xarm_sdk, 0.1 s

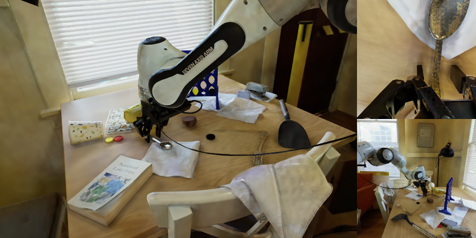R 740 325 12, 21 -1 -98, 6 100 0, 44. Camera 161 717 451, 65 -59 -48, -70 -71 -7
arm.set_servo_cartesian([739.7, 324.9, 12.2, -179.9, 12.2, 176.7])
arm.set_gripper_position(422)

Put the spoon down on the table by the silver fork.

arm.set_servo_cartesian([737.3, 323.8, 10.5, -179.5, 11.5, 176.8])
arm.set_gripper_position(36)
